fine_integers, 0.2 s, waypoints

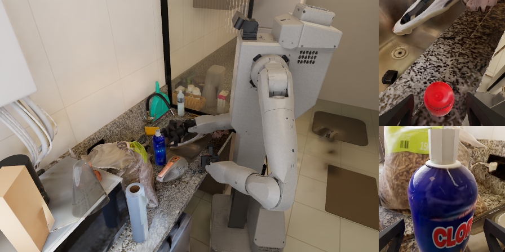R 516 39 384, 69 72 -6, 72 -70 0, 89. L 242 40 269, 14 -85 -50, -99 -16 0, 57. Camera 261 1120 1244, 7 -82 -56, -100 -9 0
51636,3922,38351,-18067,-7629,-17040,8861,24229,4027,26866,17356,-14737,10019,5723

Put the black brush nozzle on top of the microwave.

48006,-417,38351,-18593,-7204,-17345,8959,24239,4016,26908,17379,-14689,10020,5800
